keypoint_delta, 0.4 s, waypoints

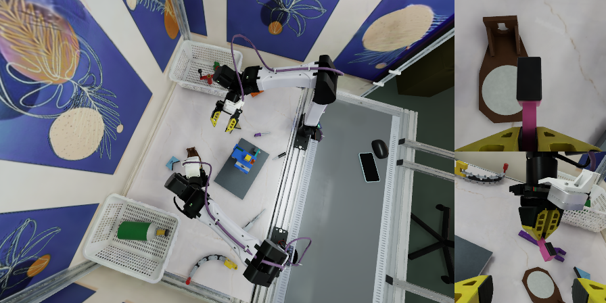R -29 614 245, -38 22 -90, -90 -33 30, 46. L -137 726 87, -8 79 61, 99 -2 16, 7. Camera 847, -1 97 23, 100 1 0

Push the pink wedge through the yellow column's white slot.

R459528465524511503526521488 L535448475489506492504499503
